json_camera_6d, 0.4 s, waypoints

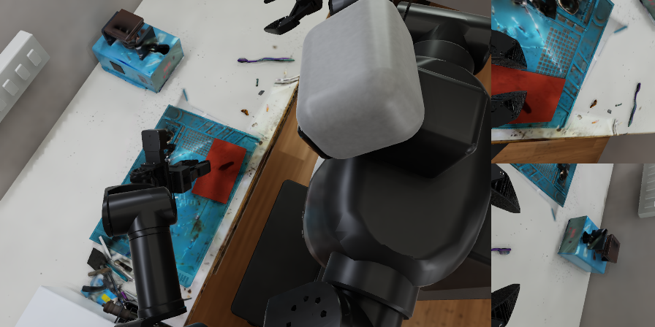R 45 -395 970, -81 20 55, 2 -93 37, 92. L -120 -2 980, 38 -28 88, 92 5 -39, 30. Camera 959, 0 -36 -93
{"right": {"position": [0.045, -0.395, 0.970], "rotation": [-0.586, -0.312, -0.748, 0.022, -0.929, 0.370], "gripper": 0.092}, "left": {"position": [-0.120, -0.002, 0.980], "rotation": [-0.064, -0.960, -0.274, 0.921, 0.049, -0.387], "gripper": 0.030}}

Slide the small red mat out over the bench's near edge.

{"right": {"position": [0.045, -0.395, 0.970], "rotation": [-0.586, -0.312, -0.748, 0.022, -0.929, 0.370], "gripper": 0.092}, "left": {"position": [-0.119, -0.008, 0.987], "rotation": [-0.048, -0.961, -0.271, 0.914, 0.067, -0.400], "gripper": 0.030}}
